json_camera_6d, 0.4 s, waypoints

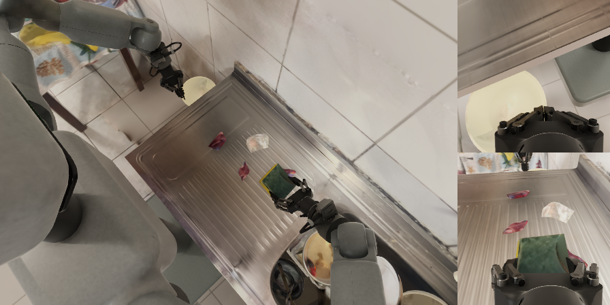R 162 104 923, -45 -35 82, 79 -58 19, 77. L -177 -212 1123, 33 57 75, -89 44 5, 4. Camera 949, 0 -32 -95
{"right": {"position": [0.162, 0.104, 0.923], "rotation": [-0.405, -0.737, -0.540, 0.795, -0.576, 0.191], "gripper": 0.077}, "left": {"position": [-0.177, -0.212, 1.123], "rotation": [0.306, 0.688, -0.657, -0.895, 0.444, 0.049], "gripper": 0.004}}

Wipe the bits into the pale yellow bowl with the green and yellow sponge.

{"right": {"position": [0.163, 0.041, 0.937], "rotation": [-0.499, -0.813, -0.301, 0.828, -0.549, 0.111], "gripper": 0.060}, "left": {"position": [-0.177, -0.213, 1.123], "rotation": [0.306, 0.688, -0.658, -0.894, 0.445, 0.049], "gripper": 0.000}}
